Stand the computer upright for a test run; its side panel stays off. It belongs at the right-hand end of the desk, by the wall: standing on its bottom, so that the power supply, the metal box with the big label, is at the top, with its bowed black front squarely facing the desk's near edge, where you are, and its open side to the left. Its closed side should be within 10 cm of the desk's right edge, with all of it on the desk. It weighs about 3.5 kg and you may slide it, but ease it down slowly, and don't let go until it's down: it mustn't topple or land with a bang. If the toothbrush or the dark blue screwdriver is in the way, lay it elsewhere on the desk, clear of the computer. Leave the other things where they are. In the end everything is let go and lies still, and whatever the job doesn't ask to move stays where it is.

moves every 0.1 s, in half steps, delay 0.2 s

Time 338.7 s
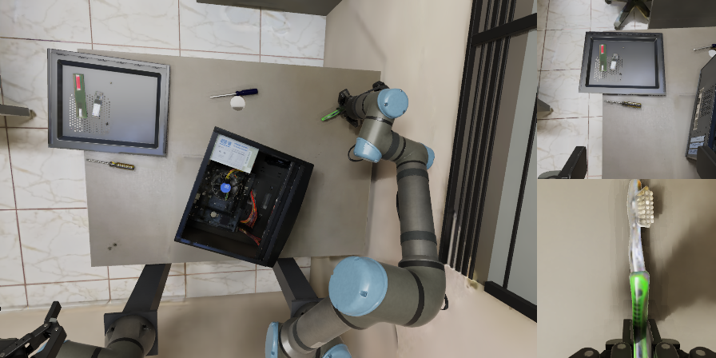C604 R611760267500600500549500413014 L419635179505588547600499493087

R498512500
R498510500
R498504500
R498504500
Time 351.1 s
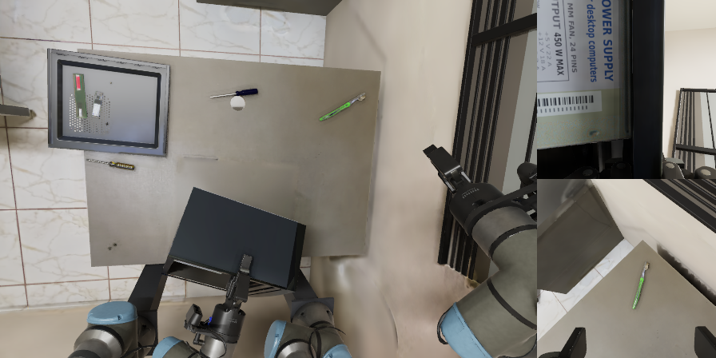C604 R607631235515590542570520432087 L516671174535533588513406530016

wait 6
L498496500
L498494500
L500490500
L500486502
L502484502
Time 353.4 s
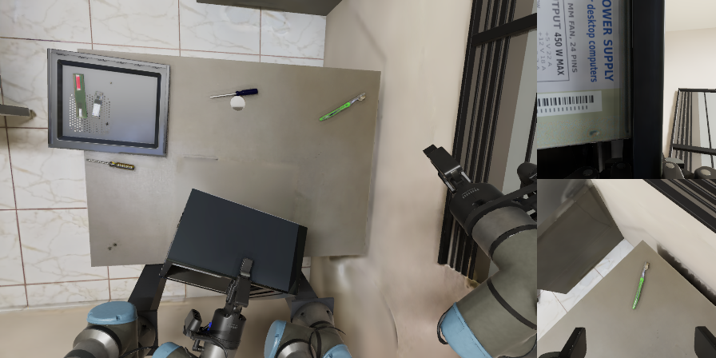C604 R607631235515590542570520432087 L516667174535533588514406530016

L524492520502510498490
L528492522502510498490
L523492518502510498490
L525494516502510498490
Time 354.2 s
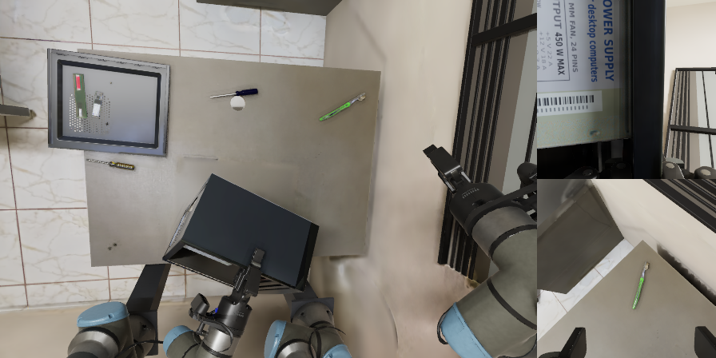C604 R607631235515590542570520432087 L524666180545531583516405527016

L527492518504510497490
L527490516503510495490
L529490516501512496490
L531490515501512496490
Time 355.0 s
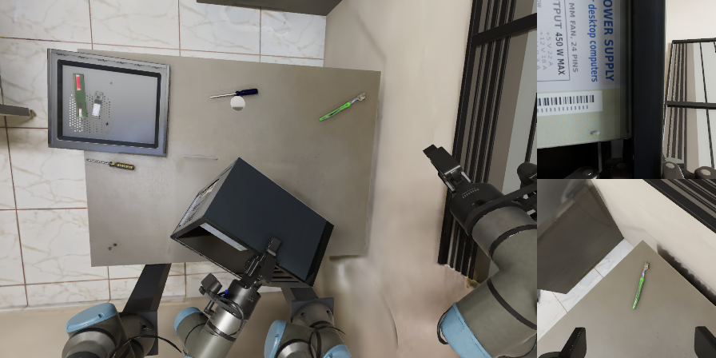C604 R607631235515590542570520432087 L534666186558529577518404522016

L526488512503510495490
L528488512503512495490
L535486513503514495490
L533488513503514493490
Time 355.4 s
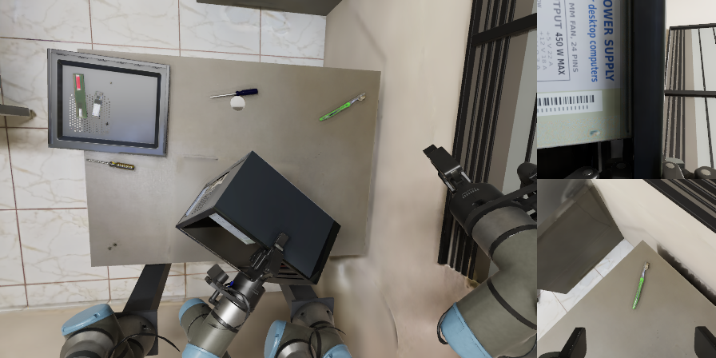C604 R607631235515590542570520432087 L539666189563528573519404520016

L534488511503514493490
L533486513503514493490
L526486508503510495490
L524486508503510493490
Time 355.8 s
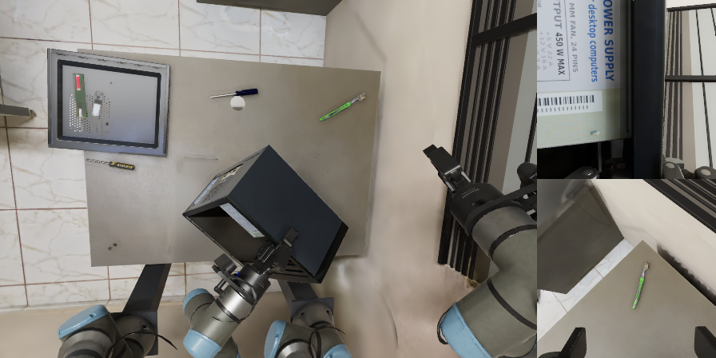C604 R607631235515590542570520432087 L544666191569526567519403517016

L528488508503510495490
L536484508503514493490
L534484509503514493490
L534486509503514493490
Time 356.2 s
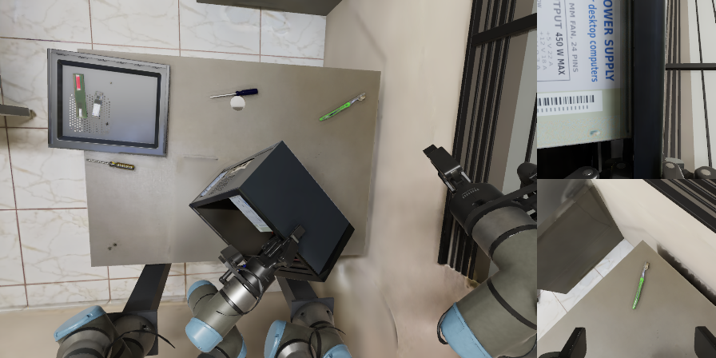C604 R607631235515590542570520432087 L549666193574524563519403515016

L534484509503514493490
L534484507505514493490
L534484507505514493490
L535484506505514493490
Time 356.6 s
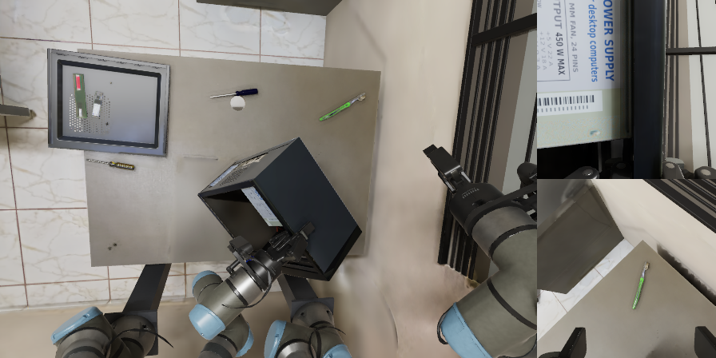C604 R607631235515590542570520432087 L555666194580523556519403512016

L535482506503514493490
L535482504503516493490
L531482505503514493490
L531486503503514493490
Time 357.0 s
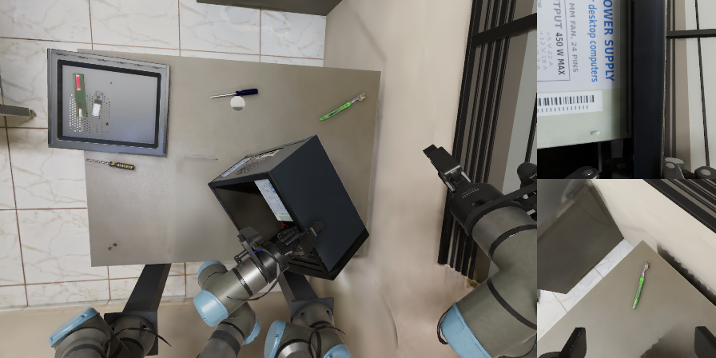C604 R607631235515590542570520432087 L561665195585520549518402509016

L533486503503514493490
L535484502503516493490
L535482502505516491490
L535484502503514493490
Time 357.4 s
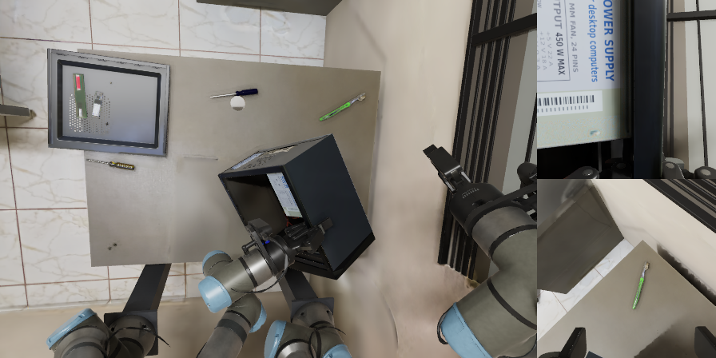C604 R607631235515590542570520432087 L567665196589518542517402507016

L531484501503512493490
L531482501503512493490
L530486499503514493490
L534484498503516493490
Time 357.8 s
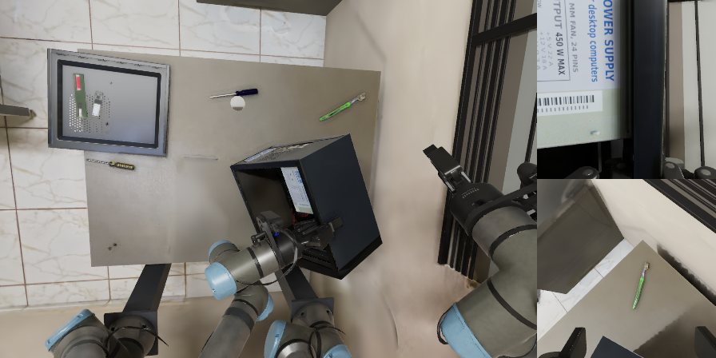C604 R607631235515590542570520432087 L573665197593516534515401505016

L534482498503516493490
L535484500503516493490
L530486499503514493490
L530484497503512493490
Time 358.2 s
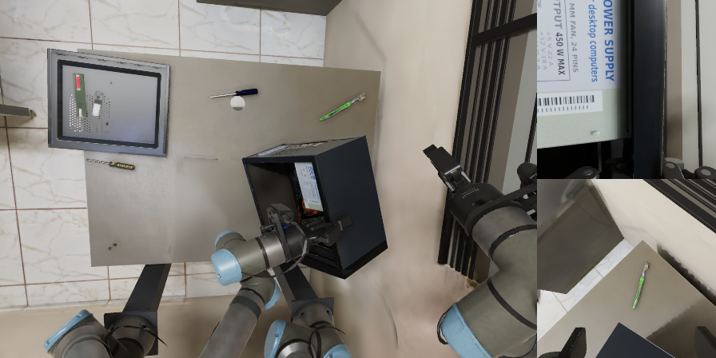C604 R607631235515590542570520432087 L578664197596513526513401503016

L530486497503512493490
L534484496503514493490
L534484496503514493490
L534484496501514494490
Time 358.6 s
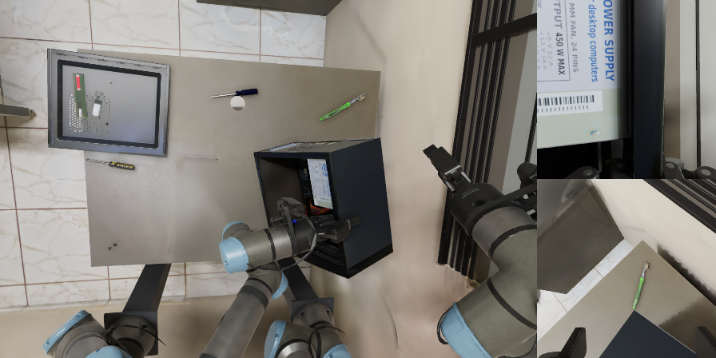C604 R607631235515590542570520432087 L584664196598511518511401502016

L528484497501512494490
L528486497501512494490
L530486495503510493490
L534484496503510493490
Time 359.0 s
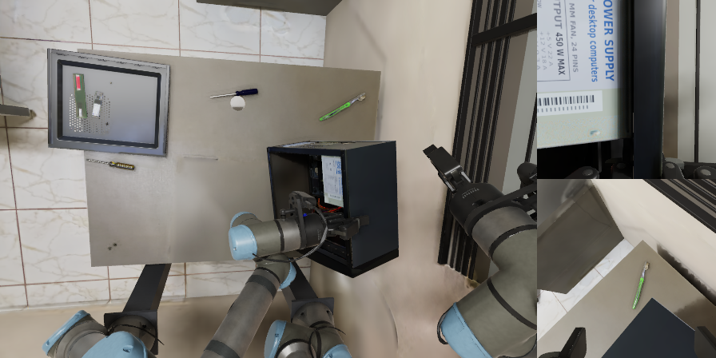C604 R607631235515590542570520432087 L590664196599509510509400501016

L534484496503510493490
L536484494501510494490
L532486495501508496490
L531486493501508496490
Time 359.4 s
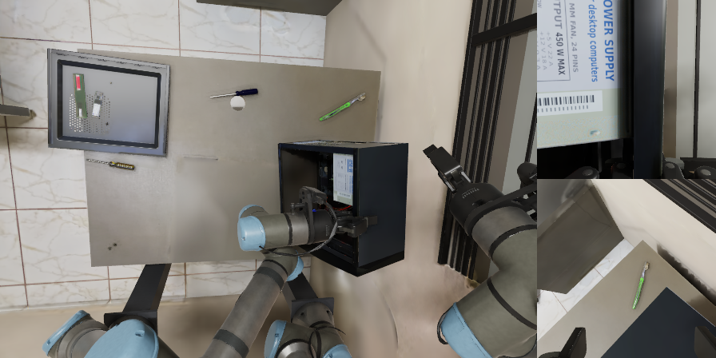C604 R607631235515590542570520432087 L595663196600506505506400500016

L531486493501506496490
L536484494501506494490
L536484494501506494490
L534484494503506493490
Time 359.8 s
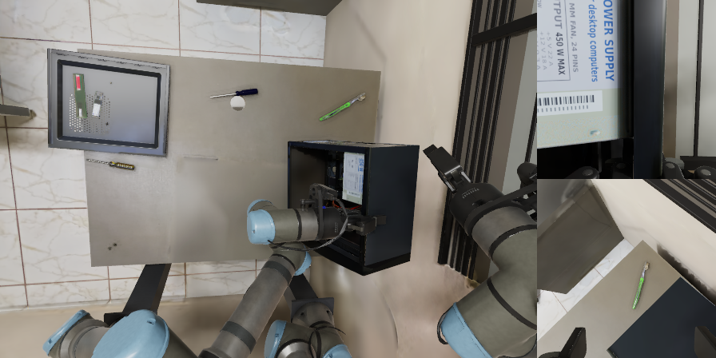C604 R607631235515590542570520432087 L601663196600505501505400500016

L533486492501506494490
L523486494
L523486494
L525486494
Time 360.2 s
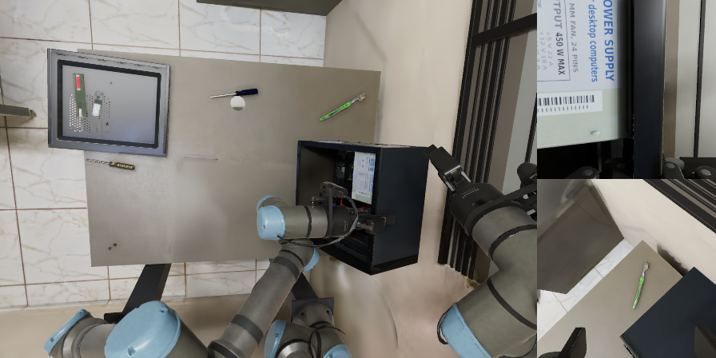C604 R607631235515590542570520432087 L607663196600503498503400500016

L534484494503502495490
L536484494503502493490
L534484496503502493490
L525484494
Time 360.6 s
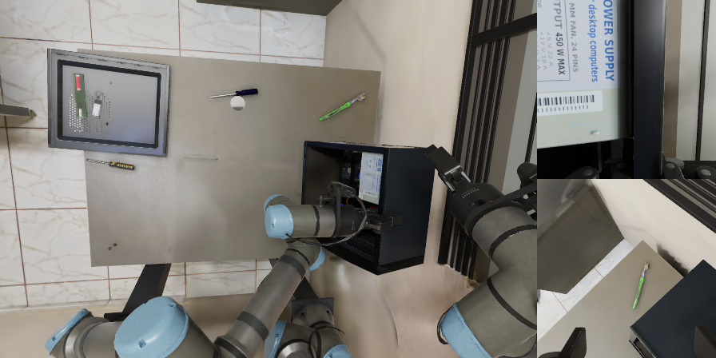C604 R607631235515590542570520432087 L612663195600502497502400500016

L525484494
L526488496
L532488495
L525488494501500496490
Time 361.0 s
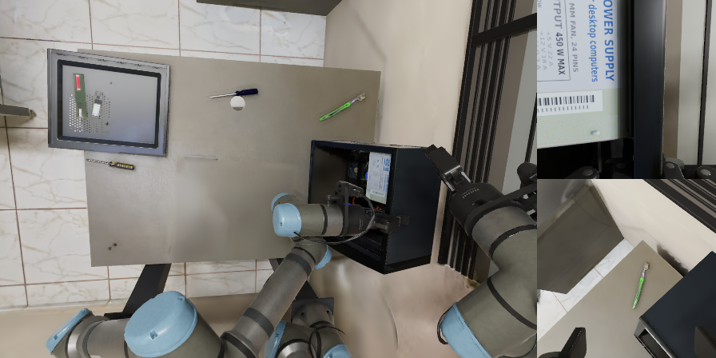C604 R607631235515590542570520432087 L617663195600501497501400500016

L521488494
L517490495
L512492496
L505496495
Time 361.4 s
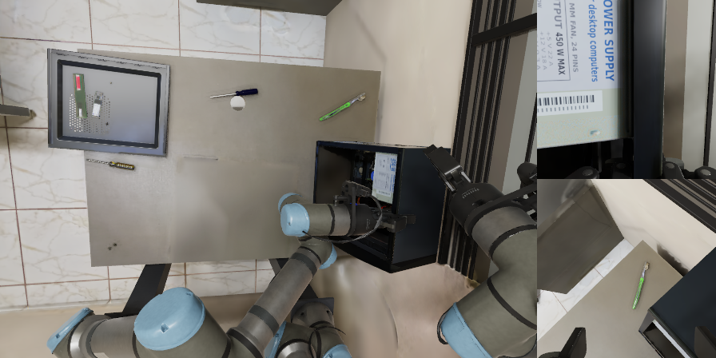C604 R607631235515590542570520432087 L621663195600501497501400500016

L501498496
L501496496
L501496496
L499496496
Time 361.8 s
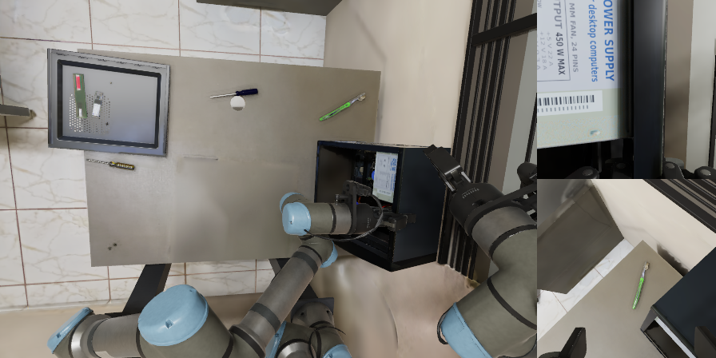C604 R607631235515590542570520432087 L622665195600501497501400500016

L499494494
L499496494
L499494496
L499494496
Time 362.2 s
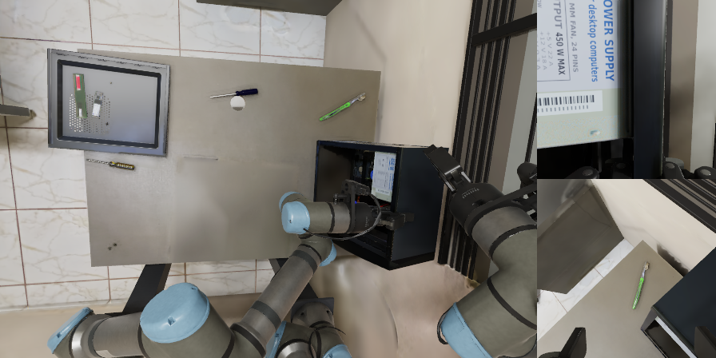C604 R607631235515590542570520432087 L622667195600500497500400500016

L499492496
L499494496
L499494496
L501496496
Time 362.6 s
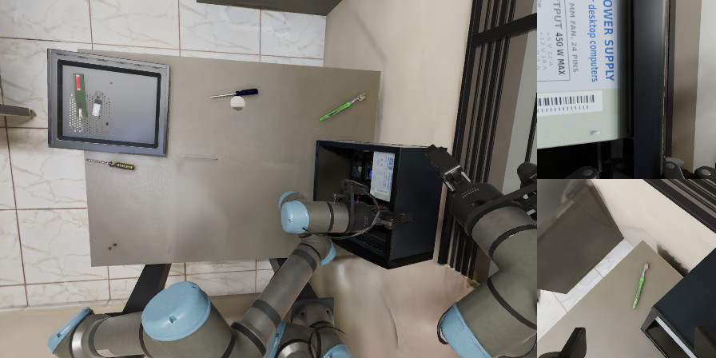C604 R607631235515590542570520432087 L622668195600500497500400500016

L501498496
L502498498
L502500498
hold
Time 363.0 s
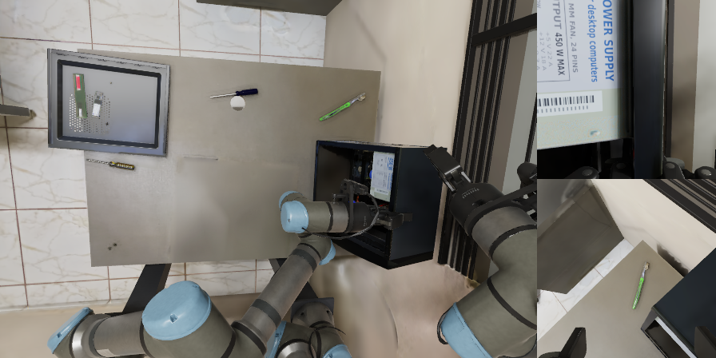C604 R607631235515590542570520432087 L622668195600499497499400499016

L502502498
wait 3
L502504498
L502504500
L502504500
L502504500
L500504500
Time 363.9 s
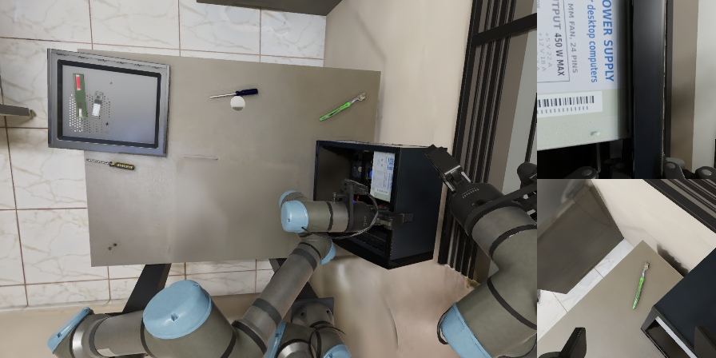C604 R607631235515590542570520432087 L623668195600499497499400499017

hold
L500502500
L502500500
L500500500
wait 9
L496502501
L490502500500500498490
L478504502499500494490
L470504501500500490490
L456506503500500486490
L448510503499500484490
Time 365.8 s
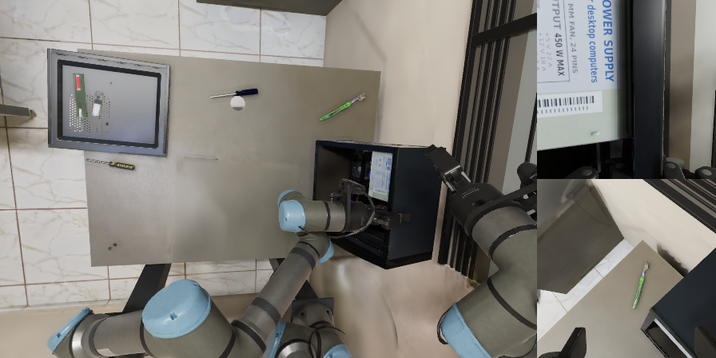C604 R607631235515590542570520432087 L620668195600497497497400499017

L442512504499500484490
L442514504499500484490
L448516505499500484490
L452516504497500484490
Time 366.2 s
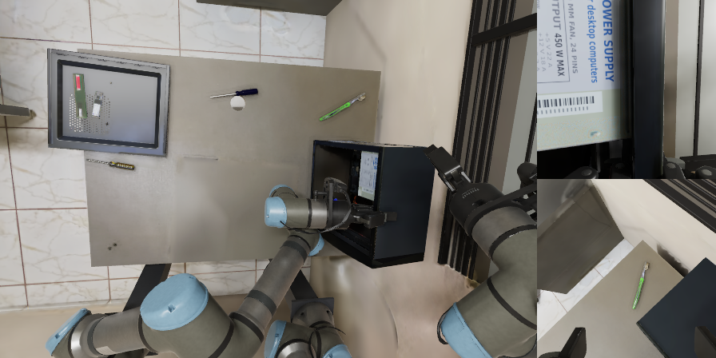C604 R607631235515590542570520432087 L611670195599487497487401499017

L460514505498500488490
L464514504498500490490
L472512503499500492490
L476512502499500494490
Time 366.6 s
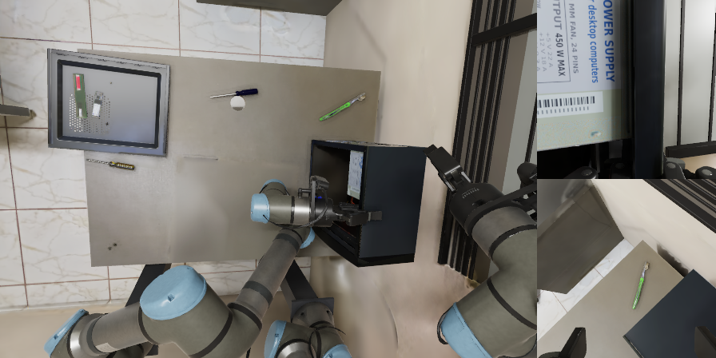C604 R607631235515590542570520432087 L603672196597478497478403500017

L486508502
L490508502500500498490
L496506503
L496504503
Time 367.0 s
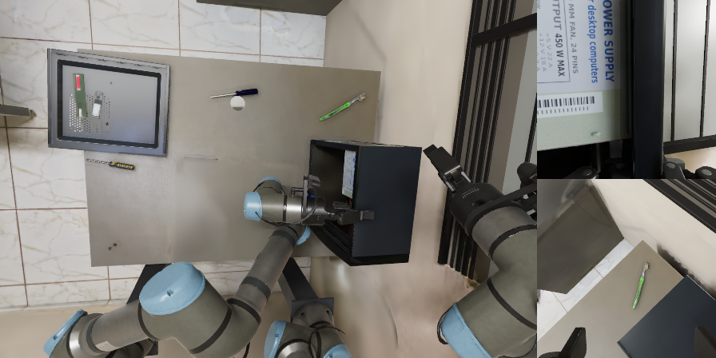C604 R607631235515590542570520432087 L599673196597474497474403500017

hold
L500504502
L500504502
L500504502
hold
L500504502
L500504500
L500504500
L498504500500498500514
L500504500500500500506
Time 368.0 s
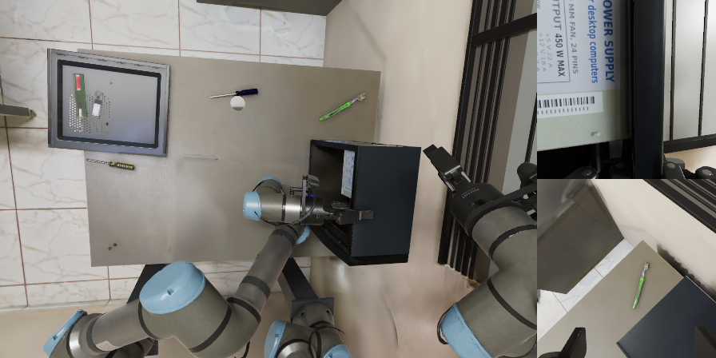C604 R607631235515590542570520432087 L599673196596474497474404500017

L500504500500500500516
L502504498500502502510
L498508500498500502520
L496508501498500502514
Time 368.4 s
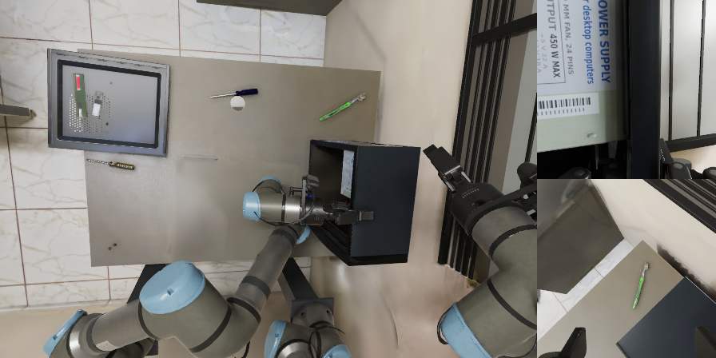C604 R607631235515590542570520432087 L598673196596473497473404499028

L492502499500500500515
L488500500
L476502500
L464506500
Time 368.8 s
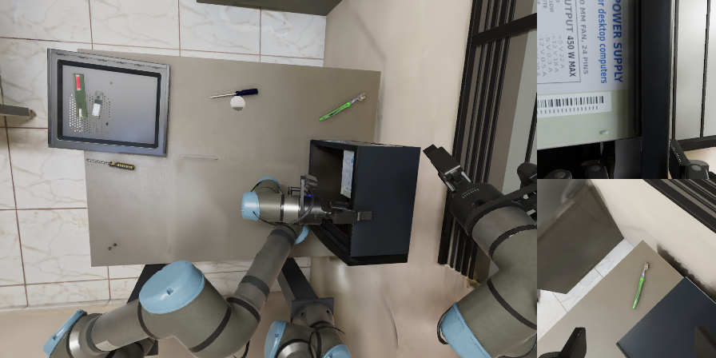C604 R607631235515590542570520432087 L598675196597474497474403500047

L441512500
L427516500
L407512503
L401506502
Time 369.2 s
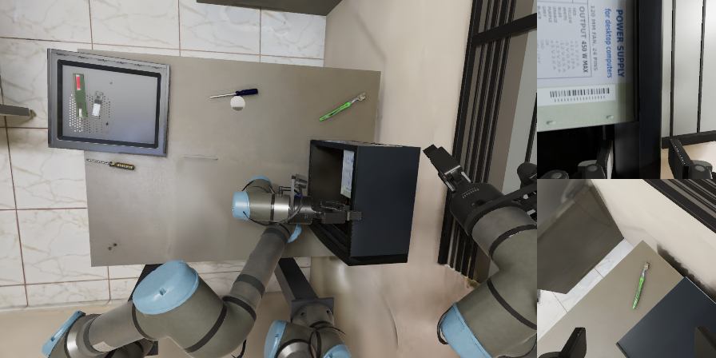C604 R607631235515590542570520432087 L590677196597474497474403500049

L409494503
L423486501
L447484501
L462486500
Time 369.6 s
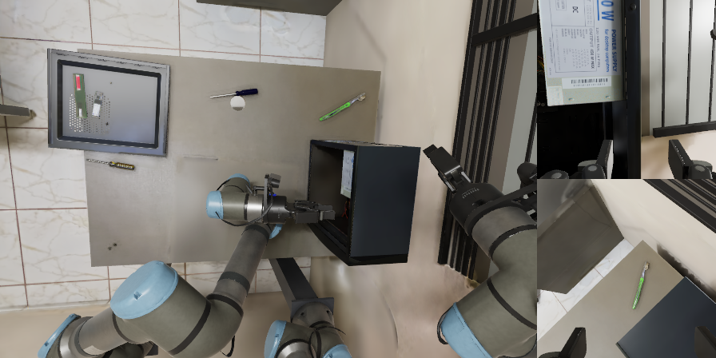C604 R607631235515590542570520432087 L573678197597474497474403500049

L484492499
L492494499
hold
hold
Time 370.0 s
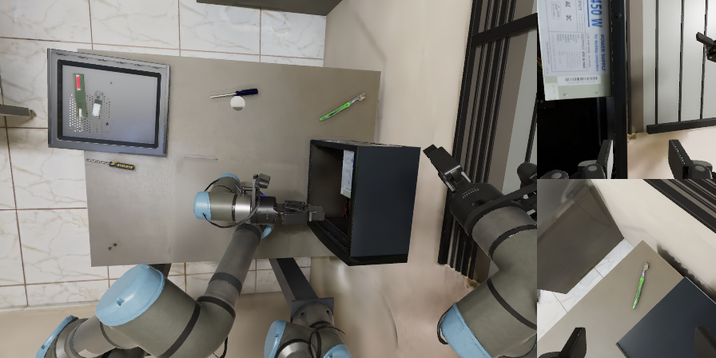C604 R607631235515590542570520432087 L567676197597474497474403500049

hold
hold
hold
hold
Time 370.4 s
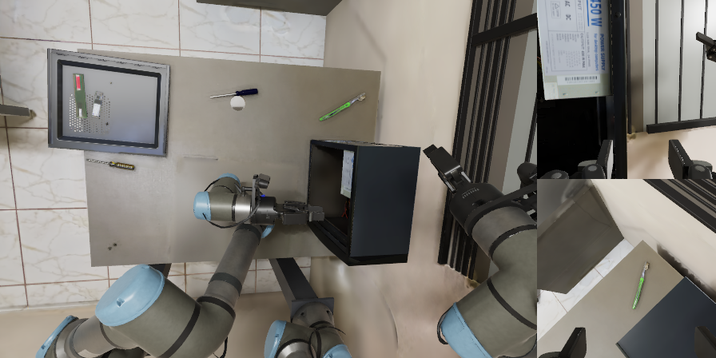C604 R607631235515590542570520432087 L567676197597474497474403500049

hold
hold
hold
hold
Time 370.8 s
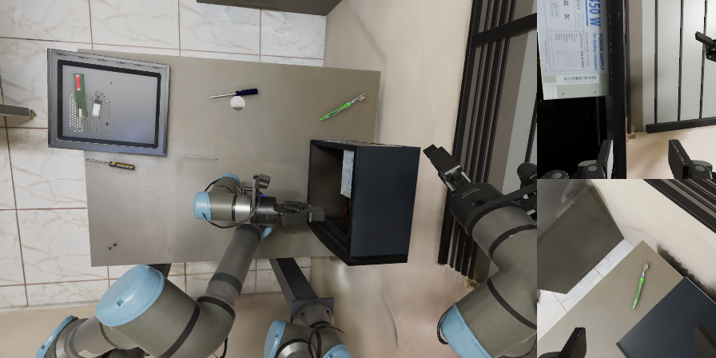C604 R607631235515590542570520432087 L567676197597474497474403500049

hold
hold
hold
hold
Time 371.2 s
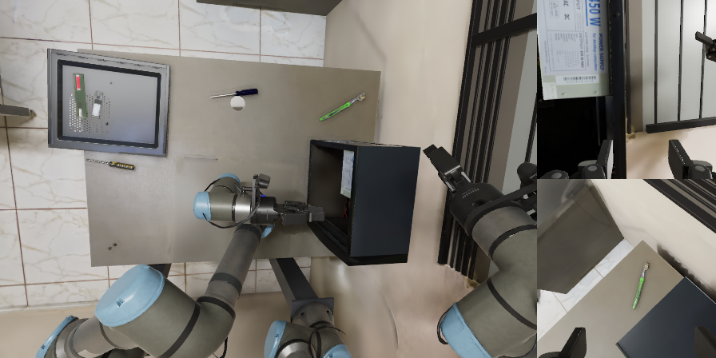C604 R607631235515590542570520432087 L567676197597474497474403500049

done
